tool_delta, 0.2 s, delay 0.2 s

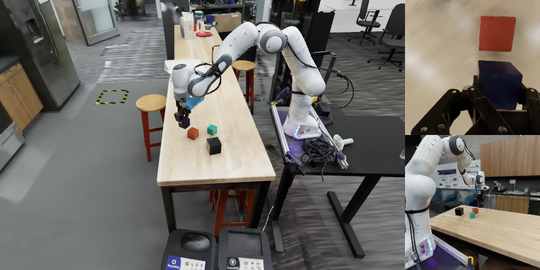R -109 789 1098, 2 100 -1, -54 1 -84, 50. Camera 873, 0 63 78, 100 0 0

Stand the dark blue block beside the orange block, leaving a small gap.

R499502546499499500460
